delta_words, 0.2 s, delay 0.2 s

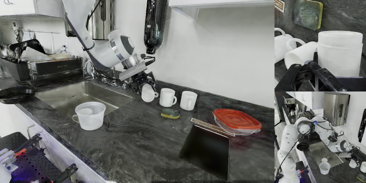R 80 274 678, 55 84 0, -83 54 16, 68. Camera 499, 3 37 93, 100 -7 0

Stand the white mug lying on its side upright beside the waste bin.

R left 11 up 6 near 2 tipaway 2 ccw 1 close 40
